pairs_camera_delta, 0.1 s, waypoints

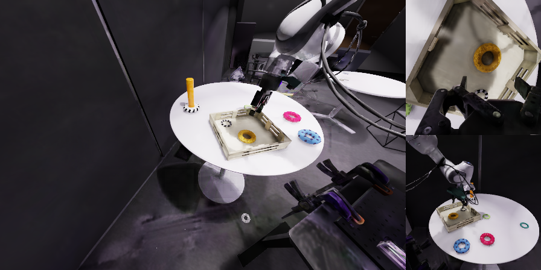R 239 -96 549, -21 83 52, -66 27 -70, 88. Camera 440, 1 -70 -71

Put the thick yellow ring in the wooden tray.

position x=+6 y=+0 z=-6 rotation rx=+0.1 ry=+0.9 rz=-0.3 grip=-1
